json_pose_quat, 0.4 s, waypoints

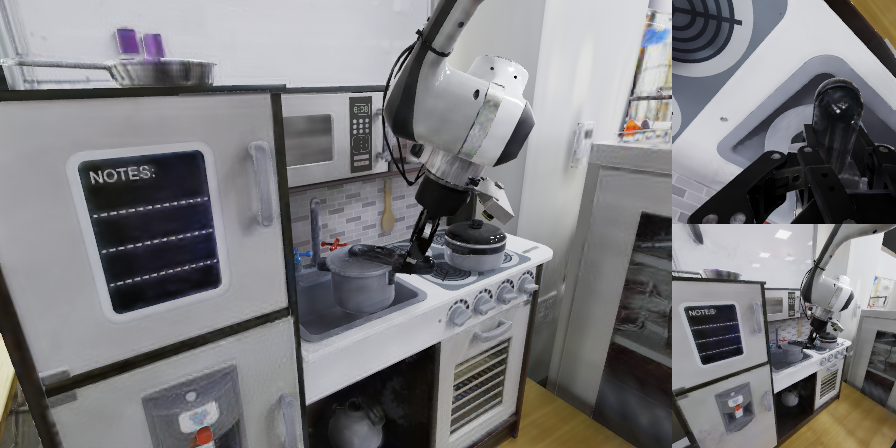R 623 -110 67, 30 21 -93, -65 76 -4, 30. Camera 160 331 353, 80 -50 -32, -54 -84 -4
{"arm": {"position": [0.623, -0.110, 0.067], "rotation": [0.179, -0.343, 0.921, 0.045], "gripper": 0.030}}

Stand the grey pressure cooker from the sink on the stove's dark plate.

{"arm": {"position": [0.605, -0.119, 0.117], "rotation": [0.187, -0.199, 0.962, 0.022], "gripper": 0.000}}
